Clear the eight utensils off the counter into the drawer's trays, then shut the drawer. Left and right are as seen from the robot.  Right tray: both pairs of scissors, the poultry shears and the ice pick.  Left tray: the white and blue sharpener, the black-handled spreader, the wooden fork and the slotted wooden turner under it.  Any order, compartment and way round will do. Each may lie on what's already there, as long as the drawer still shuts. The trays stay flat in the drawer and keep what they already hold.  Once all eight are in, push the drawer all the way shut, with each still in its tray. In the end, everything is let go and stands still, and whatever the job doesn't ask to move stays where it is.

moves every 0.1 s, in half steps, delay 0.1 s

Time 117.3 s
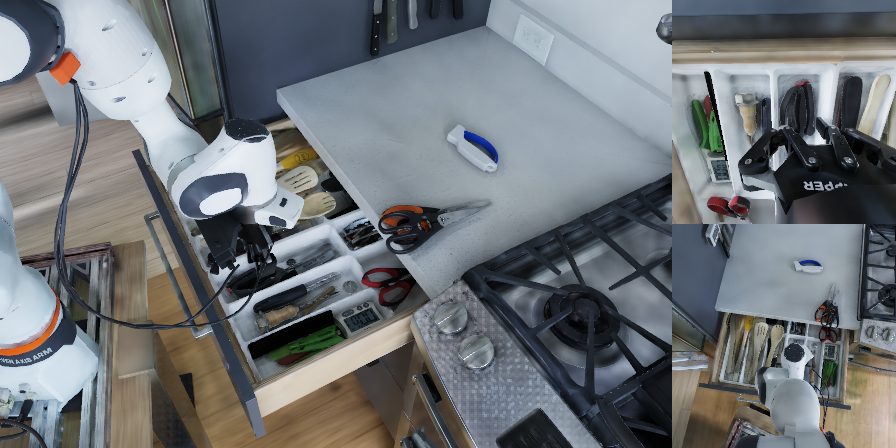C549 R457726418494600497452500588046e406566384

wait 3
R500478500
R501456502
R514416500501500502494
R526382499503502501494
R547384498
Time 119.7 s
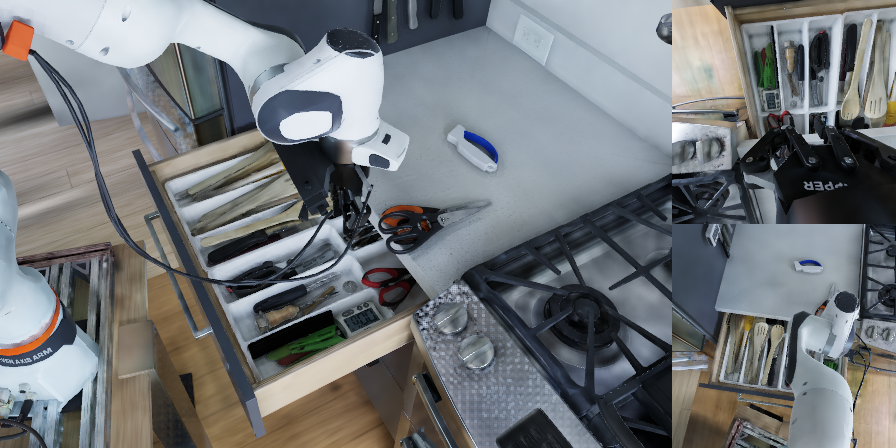C549 R504681411498600502461497592040e402564377

R604504515511504505500
R592512516511504505500
R569516514509502506500
R559518513508500504500
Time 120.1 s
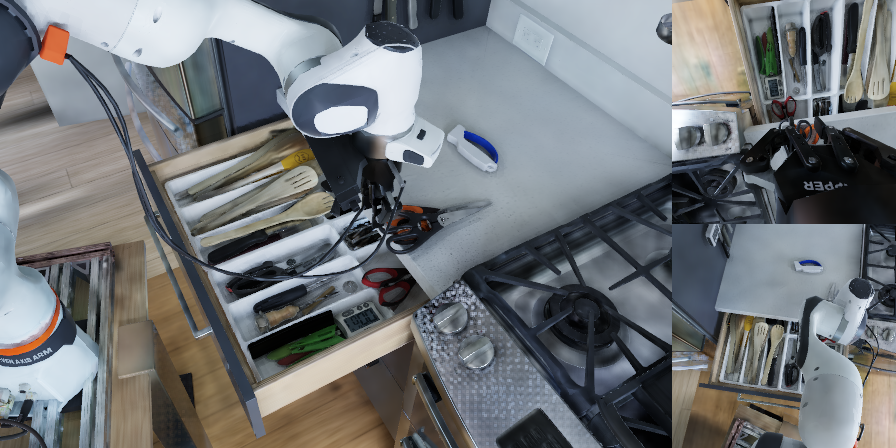C549 R515678411498600505464494593040e409567378

R552518513508500504500
R549518513508498504500
R547518512508498504500
R544518512508498504500
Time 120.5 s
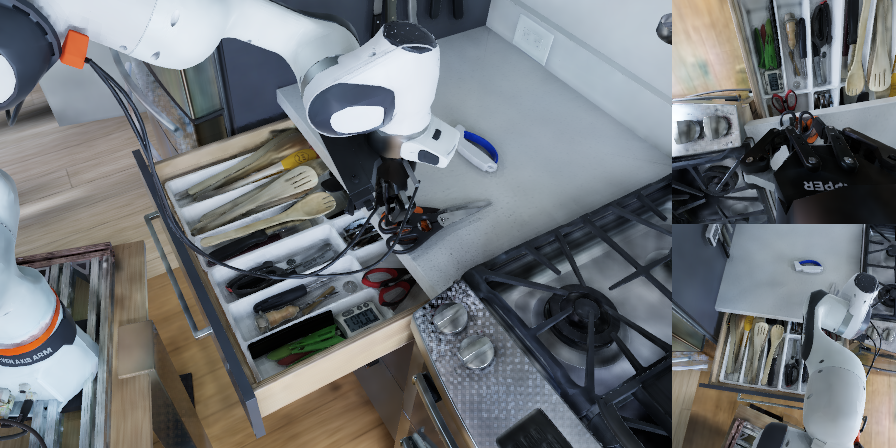C549 R520678412498600506466493594040e413568378

R543518510508498504500
R540520509508498504500
R540520509508500504500
R534520508505498504500
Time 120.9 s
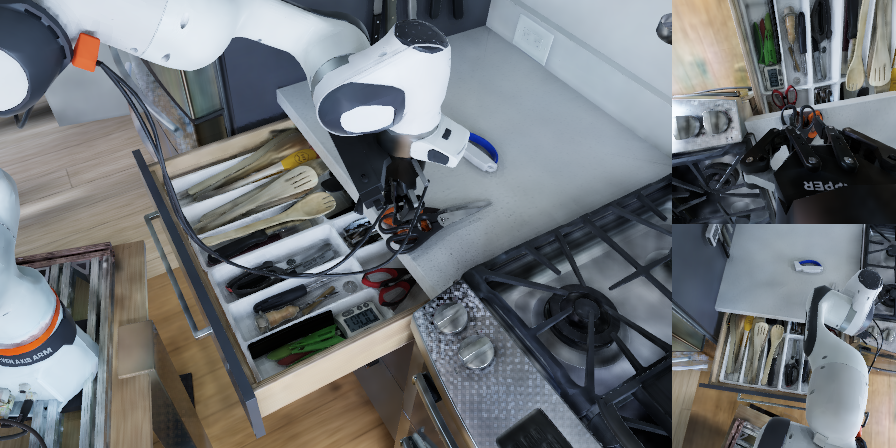C549 R523677412498600508467492594040e415570379

R530522509505498504500
R523522509505498504500
R520522508505498504500
R519522507505498504500
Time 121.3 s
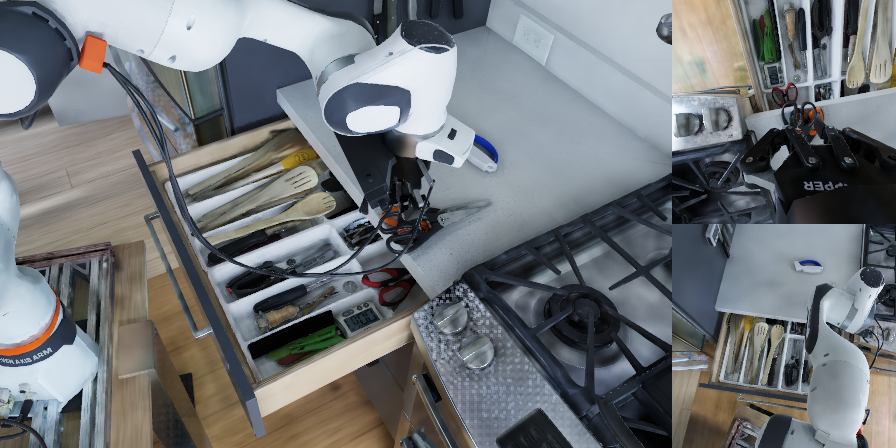C549 R524677413498600508467492594040e416571379

R519522507505498504500
R518520505505496504500
R514516503
R509508503
